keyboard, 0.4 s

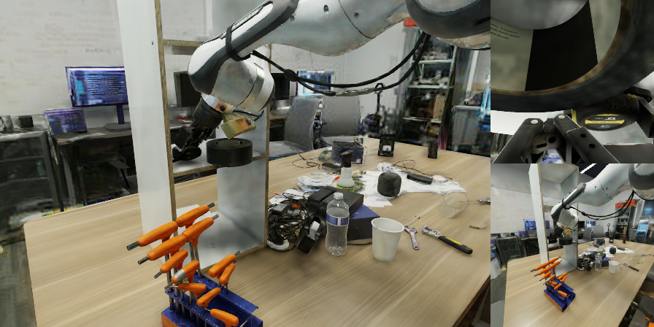R -166 204 785, -55 80 24, -41 -1 -91, 64. Camera 543, 0 29 96, 100 0 0

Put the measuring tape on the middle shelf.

> r1 x40
